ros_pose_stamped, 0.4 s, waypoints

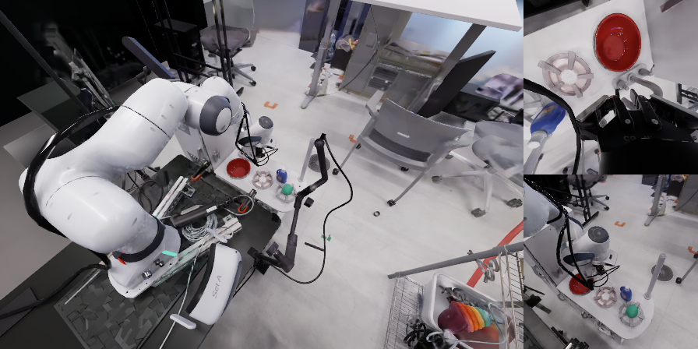R 671 120 131, 12 30 -95, 31 89 32, 29. Camera 73 -372 1035, 45 33 -83, 60 -80 1
pose: {position: {x: 0.6709, y: 0.1202, z: 0.1310}, orientation: {x: 0.167, y: 0.972, z: 0.159, w: 0.036}}
gripper: {position: 0.0291}

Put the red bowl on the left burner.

pose: {position: {x: 0.6560, y: 0.1178, z: 0.1424}, orientation: {x: 0.160, y: 0.973, z: 0.161, w: 0.049}}
gripper: {position: 0.0340}
